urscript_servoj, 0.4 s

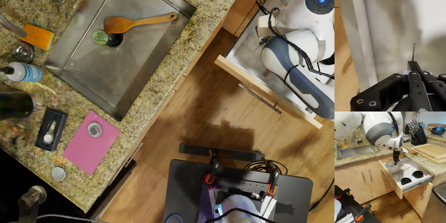R joints -39 65 50 -89 -51 124 -124, 673 21 -77, -6 7 -100, -51 -86 -3, 1. Camera 424 258 850, -9 9 -99, 16 -98 -10
servoj([-0.6822, 1.1303, 0.8735, -1.5457, -0.8933, 2.1653, -2.1689])
rq_move(251)

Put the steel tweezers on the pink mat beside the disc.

servoj([-0.8028, 0.8883, 1.0319, -1.7020, -0.7833, 2.0380, -2.1476])
rq_move(255)
